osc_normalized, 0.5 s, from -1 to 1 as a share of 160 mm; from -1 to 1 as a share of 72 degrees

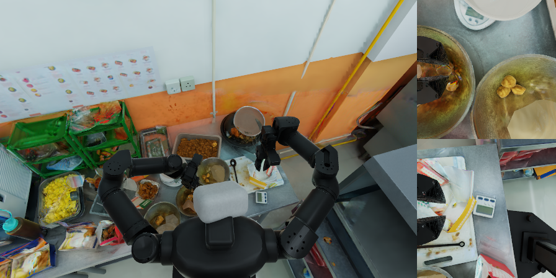R 410 -260 194, -22 -2 -97, -10 99 0, 19. L 354 117 79, 7 -2 -100, -36 -93 -1, 15. Camera -114 29 1268, 56 -1 -83, -2 -100 -1

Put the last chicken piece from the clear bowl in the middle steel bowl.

[0.000, 0.000, 0.000, 0.000, 0.000, 0.000, 0.58, -0.013, -0.014, -0.142, -0.001, 0.003, -0.005, 0.46]
